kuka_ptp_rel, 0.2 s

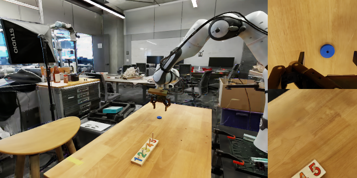R joints 8 34 -24 -111 21 143 63, 598 -165 80, 1 -2 -100, 100 -3 1, 84. Camera 264 823 453, 48 -85 -20, -87 -49 0

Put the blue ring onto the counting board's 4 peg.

PTP_REL {A1 -1.70, A2 2.55, A3 0.72, A4 1.88, A5 1.18, A6 0.48, A7 -1.93}
GRIP(83.4)
